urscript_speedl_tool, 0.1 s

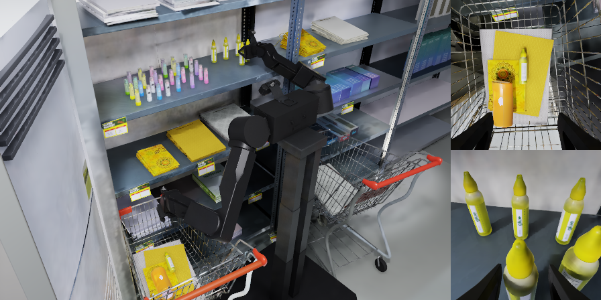R 92 742 2009, -64 28 71, 74 -1 67, 44. L -248 1248 1286, -14 95 26, 91 2 42, 59. Camera 1214, 0 56 83, 100 0 0

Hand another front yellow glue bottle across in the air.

speedl(in_tool([-0.007, 0.000, 0.002, 0.07, -0.01, -0.02]), a=5) # right
rq_move(255) # right
speedl(in_tool([0.112, 0.082, -0.169, -0.27, 0.53, 0.22]), a=5) # left
rq_move(101) # left
